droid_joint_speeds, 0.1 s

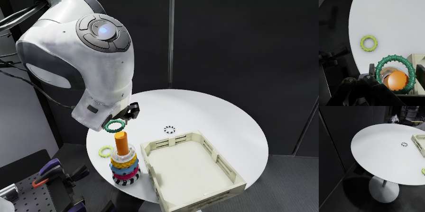R joints -5 -18 -24 -155 37 129 61, 378 -77 230, 23 52 -83, 91 -40 0, 64. Camera 185 -484 536, 60 63 -49, 72 -69 0

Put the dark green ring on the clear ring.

[0.02, 0.08, -0.01, -0.02, 0.07, 0.06, -0.10, 0.52]
